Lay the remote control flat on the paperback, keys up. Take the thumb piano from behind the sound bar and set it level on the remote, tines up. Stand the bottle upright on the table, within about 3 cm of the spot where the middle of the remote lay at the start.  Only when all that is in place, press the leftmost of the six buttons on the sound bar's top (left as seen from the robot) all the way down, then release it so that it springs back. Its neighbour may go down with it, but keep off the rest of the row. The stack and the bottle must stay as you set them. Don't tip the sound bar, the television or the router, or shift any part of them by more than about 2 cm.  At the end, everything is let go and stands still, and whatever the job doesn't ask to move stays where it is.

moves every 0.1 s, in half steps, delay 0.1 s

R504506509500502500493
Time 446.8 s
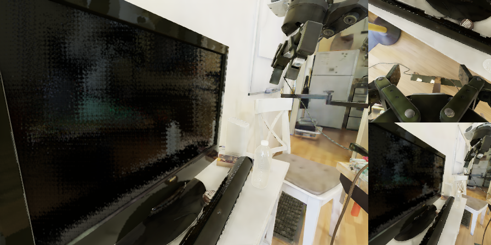C514 R553505355474596490512513598089e679405331

R508512517500506500493
R518530544500514497495
R529546568499522496500
R542566601501534494500
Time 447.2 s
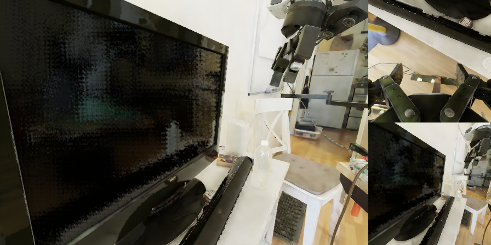C514 R555508358475596491516514598082e677404331

R552582621501544492500
R558590637504552489500
R560594640503556488500
R559594641502560486500
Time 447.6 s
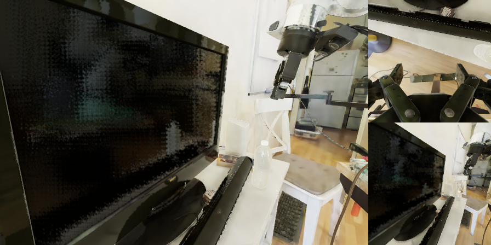C514 R564521379478598497543512590082e669402332

R557594642502564486500
R557592645504566485500
R555590649502568483500
R552588651502570483500
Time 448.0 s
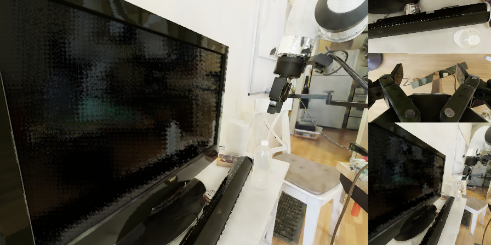C514 R572533396484599503567509574082e657400336

R550590655501570482500
R551594654503570480500
R551596654503570480500
R552602651503570480500
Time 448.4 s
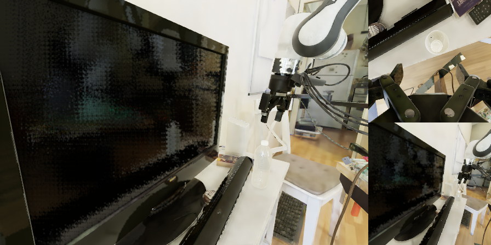C514 R581545417493600506589503545082e641403347

R552606649504568482500
R552614646504566482500
R553618643502566483500
R552624639502564486500
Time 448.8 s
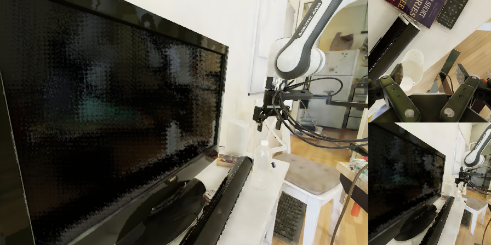C514 R590559436504600507599495513082e626411362

R549628638502562486500
R547630632502556486500
R545630629503552488500
R538620614502542489500
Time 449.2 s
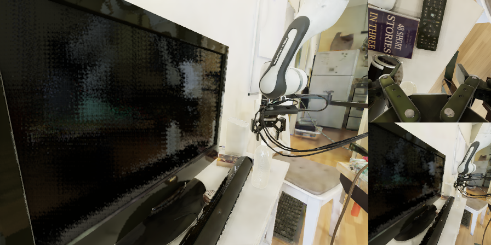C514 R599579455513599506598488482082e613427378

R533608600501532492500
R521582574499522496500
R511558554498514497500
R500532533497508500500
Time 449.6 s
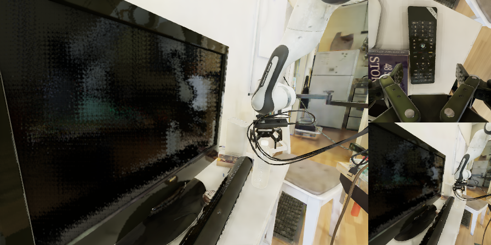C514 R604591465517598506595485473082e608439386

R493514518496506501500
R490504507497506502500
R491500502497506502500
R494500499497506502500
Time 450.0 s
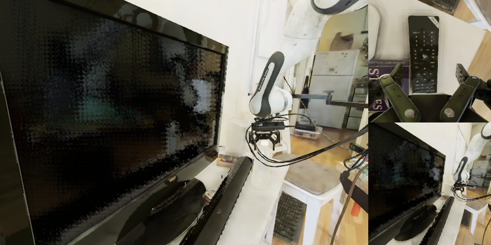C514 R603592468517598506595485472082e607442388

R496500498496506501500
hold
hold
hold
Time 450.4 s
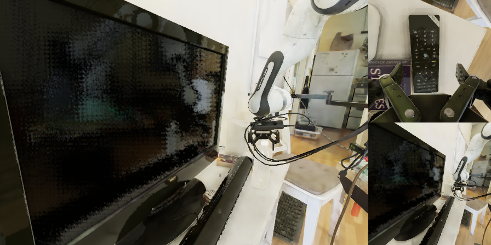C514 R603592468517599504594485470082e608442388

hold
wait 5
R503514510
R507526520
R509538526
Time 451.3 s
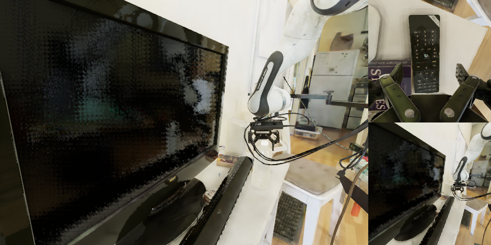C514 R603593468517599503594485470082e608444389

R509544528
R505544524
R502542519
R498538514
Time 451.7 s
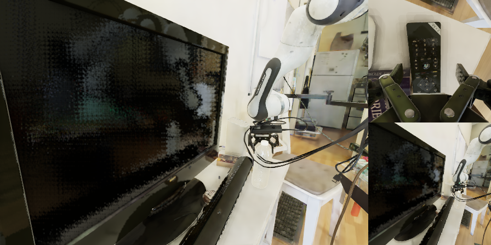C514 R605599471517598503594484469082e608449392

R497534510
R497524510
R499520508
R499518508
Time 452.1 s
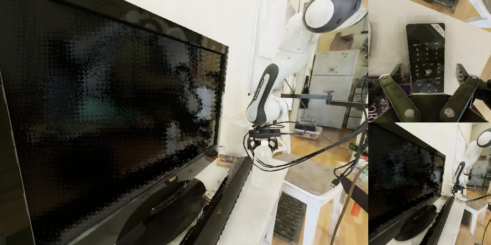C514 R604604471518598502594484469082e607453394

R499516506502496503500
R499516506504496502500
R499516506504496502500
R499512506504494502500
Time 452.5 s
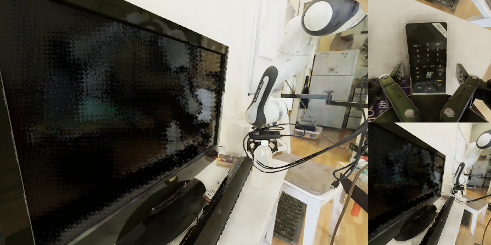C514 R604606471517598502594484469082e607454394

R499510506504496502500
R500506507504496502500
R499504508504496502500
R499504508504496502460
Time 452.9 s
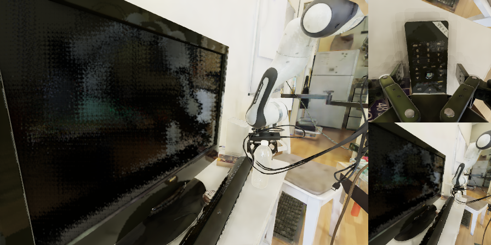C514 R604607470517598502594484469082e607455395

R499504508504496502460
R500504507504496502460
R502502503501496502460
R501500502500496500460
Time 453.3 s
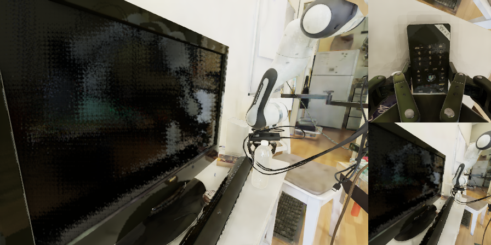C514 R604607472517599504594485470055e607455395

R502500499500498500460
R502500499500500500460
R500500497500500500460
hold
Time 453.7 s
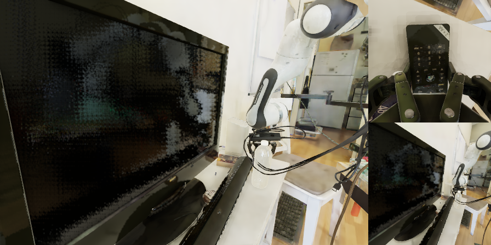C514 R604607472516599504594485471055e607455395

hold
R506494495
R512488493
R515476494
R517462492
R515440486
R510416483500498500490
R500390470499486498490
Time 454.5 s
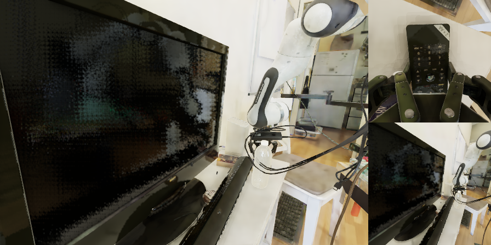C514 R606605472516599504595486471055e608452394

R492374456499476498490
R476370435498462497490
R467372420498450494490
R455386411498442494490
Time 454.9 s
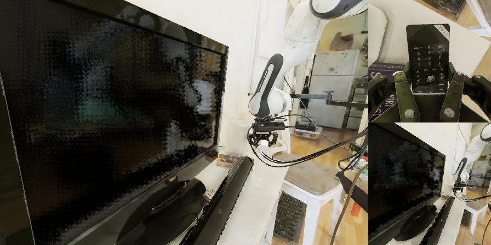C514 R601590469514599507598487486055e609441388

R450400410501438494490
R450420420501438494490
R454436429501440494490
R467454447501450494490
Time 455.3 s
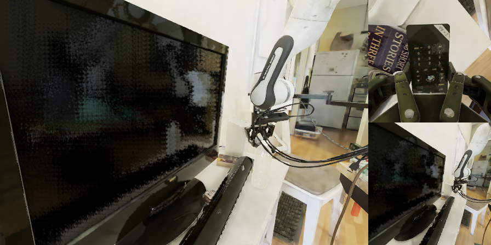C514 R591580459513599511597486517055e609431380

R477464462502458496490
R492474476500472497490
R501478484500484497490
R506480488502492499490
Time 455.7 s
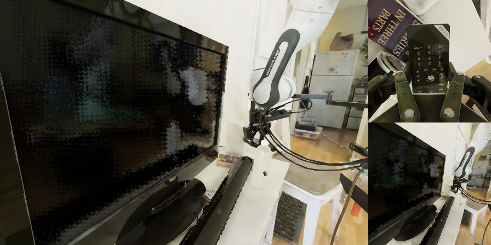C514 R587578456512598513593485533055e609428377

R506478491
R507478490
R506478488
R506480491
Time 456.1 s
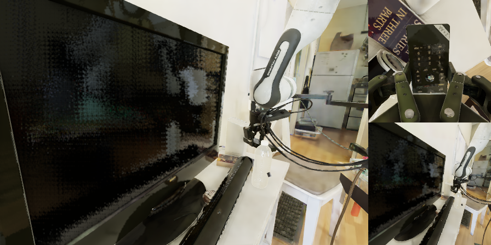C514 R587578455511598514592484535055e610427377

R505484494
R505492496
R504498499
hold
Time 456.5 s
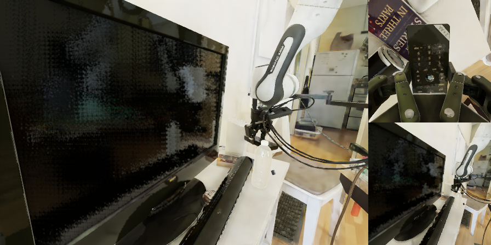C514 R588575454511598514592484536055e611425375

R498504501
R497504502
R497504502
R500504503
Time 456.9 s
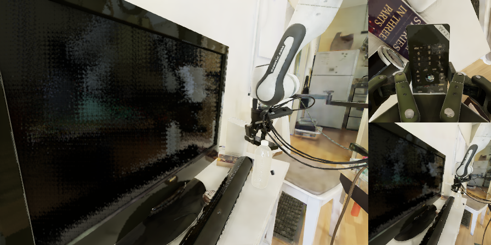C514 R588575454511598515592484535055e611425375

R501504504
R501504504
R500506503
R500506503
R500504503
R498504504
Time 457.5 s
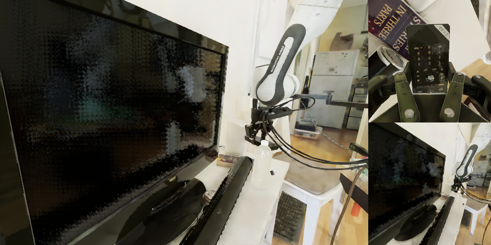C514 R588576454512598514592484535055e611425375

R496502505
R496500505
R496500505
hold
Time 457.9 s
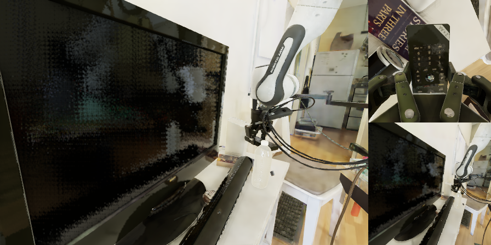C514 R588576454512598515592484535055e611426375

hold
hold
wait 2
R490500493499488498490
R479502488499476498490
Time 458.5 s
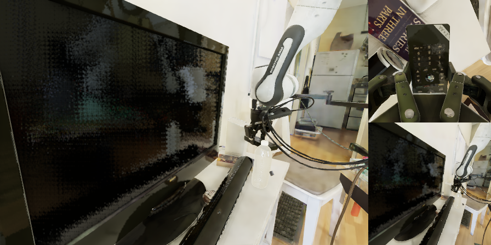C514 R588576454512598515592484535055e611426375

R458500487499454498490
R439500486500438500490
R421500505500430500490
R414502522500426500490
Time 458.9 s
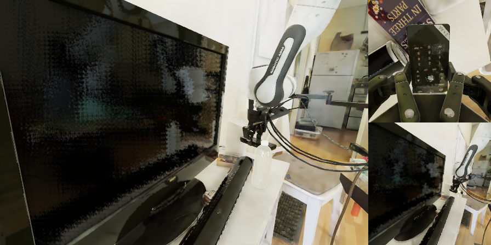C514 R580576452510598517580482557055e610427376

R414514545501432502490
R420528560501438502490
R433546563498452501490
R440562560498464501490
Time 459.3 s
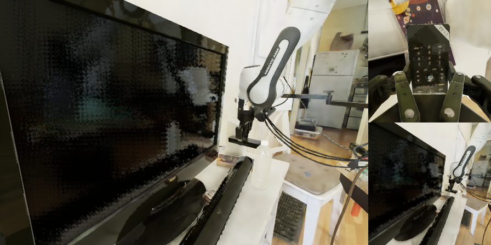C514 R568577458504598520559482579055e608431379

R453574548498478501490
R463580538498486501490
R472574526498492501490
R479566518500494503490
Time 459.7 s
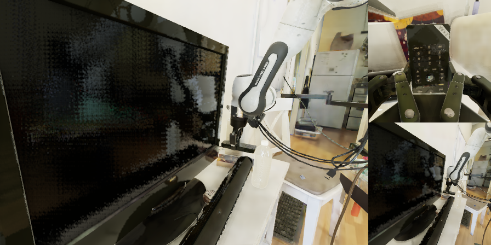C514 R563588463504598519552482583055e605440385

R485552514
R488542511
R490532510
R492526509
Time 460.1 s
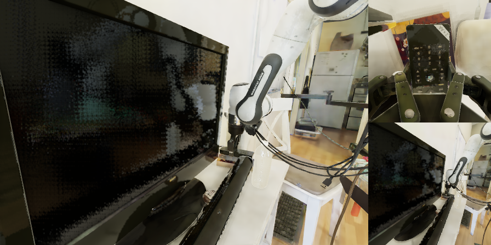C514 R563595464504598519551481584055e603447388

R490522507
R492518506
R492514506
R492512506
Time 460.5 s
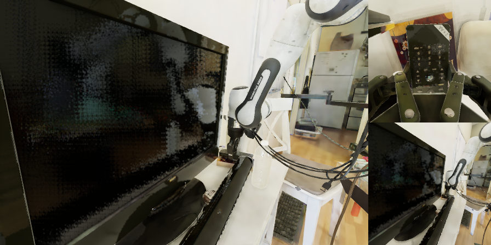C514 R562598464504598519551481584055e602450388

R494510505
R494508505
R492508503
R492506503
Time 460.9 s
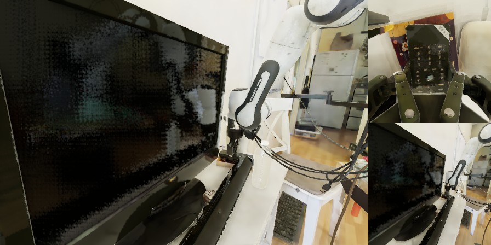C514 R562599464504598519551481584055e602451389

R492504503
R492504503
R496502501499500506514
R500502497499500506514
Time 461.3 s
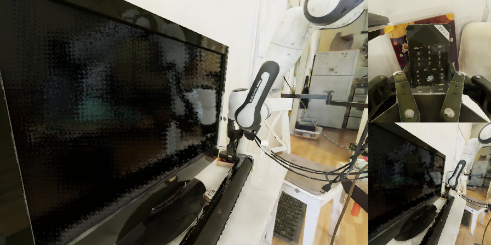C514 R562600465503598520551481584055e602451389

R502502496500498503514
R501502494500498503508
R501502492
R501502492
